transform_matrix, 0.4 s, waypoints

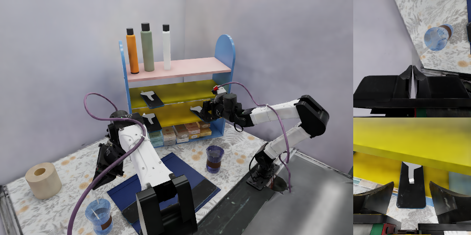R 358 -316 189, 96 -25 -16, -25 -97 1, 84. L 269 338 247, 45 48 -75, -40 -65 -65, 1. Camera -201 457 750, 60 -59 -54, -70 -71 0
right matrix: 0.160 -0.248 0.955 0.358 -0.029 -0.969 -0.247 -0.316 0.987 0.012 -0.163 0.189; gripper: 0.084
left matrix: 0.802 -0.399 0.445 0.269 -0.590 -0.647 0.483 0.338 0.096 -0.650 -0.754 0.247; gripper: 0.001

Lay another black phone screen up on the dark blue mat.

right matrix: 0.172 -0.253 0.952 0.364 -0.029 -0.967 -0.251 -0.316 0.985 0.016 -0.173 0.150; gripper: 0.085
left matrix: 0.801 -0.400 0.445 0.269 -0.591 -0.649 0.480 0.337 0.097 -0.647 -0.756 0.246; gripper: 0.000
